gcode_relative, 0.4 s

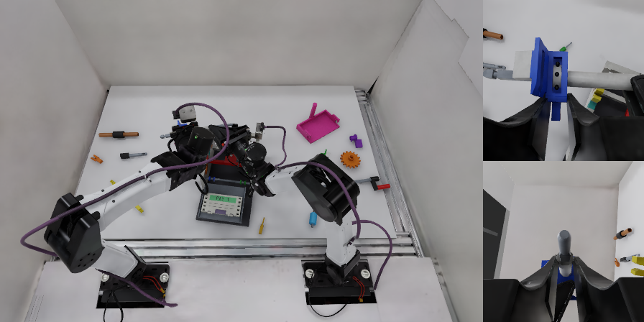R 406 66 210, 84 53 12, 12 4 -99, 16. L 369 148 211, 90 27 -35, 28 -96 -2, 20. Camera -170 -14 946, 53 -1 -85, -1 -100 0

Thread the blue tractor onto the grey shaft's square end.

T1 G91 G1 X-0.5 Y0.5 Z0.1 A0.0 B0.0 C-0.3 S0.0
T2 G91 G1 X-2.0 Y2.4 Z1.4 A0.0 B0.0 C0.0 S34.5
